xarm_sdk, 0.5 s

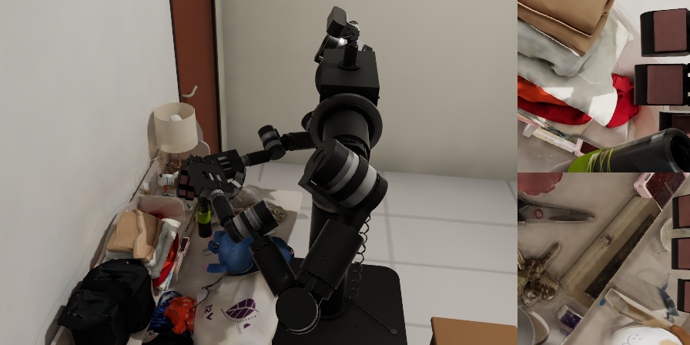R 473 3 196, 15 81 -57, 96 -25 -9, 60, tips -26 91 161, -26 153 179, -28 174 154, -25 195 128. L 453 235 367, -15 -78 -61, -95 27 -11, 25, tips -21 -99 156, -29 -138 154, -41 -139 116, -40 -158 90. Camera 78 1552 1392, 11 -82 -56, -99 -14 0
right.set_servo_cartesian([472.5, 2.5, 195.8, -171.0, -54.6, 68.3])
right.set_gripper_position(434)
right.move_thumb(-26.1, 91.1, 161.5)
right.move_index(-25.6, 152.8, 179.1)
right.move_middle(-28.3, 174.2, 153.9)
right.move_ring(-25.0, 194.9, 127.6)
left.set_servo_cartesian([452.7, 234.9, 366.8, -169.3, -51.7, -114.5])
left.set_gripper_position(173)
left.move_thumb(-20.9, -99.2, 155.7)
left.move_index(-28.9, -138.1, 154.4)
left.move_middle(-41.4, -139.3, 115.8)
left.move_ring(-40.1, -158.0, 90.3)

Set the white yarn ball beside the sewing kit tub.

right.set_servo_cartesian([558.4, 21.8, 198.0, -148.6, -61.3, 46.9])
right.set_gripper_position(429)
right.move_thumb(-25.8, 91.3, 161.3)
right.move_index(-25.7, 152.8, 179.1)
right.move_middle(-27.9, 174.7, 154.3)
right.move_ring(-24.8, 195.0, 127.7)
left.set_servo_cartesian([452.9, 235.1, 367.0, -169.4, -51.7, -114.4])
left.set_gripper_position(162)
left.move_thumb(-20.7, -99.2, 155.9)
left.move_index(-28.8, -138.6, 154.8)
left.move_middle(-41.6, -138.7, 115.4)
left.move_ring(-40.2, -157.7, 90.1)
